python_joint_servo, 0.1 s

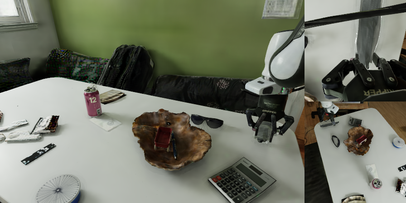R joints -14 19 5 -147 9 164 -126, 419 -75 32, -4 4 -100, -95 -30 3, 42. Camera 250 567 430, 70 -58 -43, -64 -76 -1
arm.servo_j([-0.245, 0.330, 0.081, -2.566, 0.152, 2.867, -2.206])
arm.gripper.move(0.042)

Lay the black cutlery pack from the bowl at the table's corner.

arm.servo_j([-0.260, 0.367, 0.093, -2.569, 0.160, 2.938, -2.230])
arm.gripper.move(0.002)
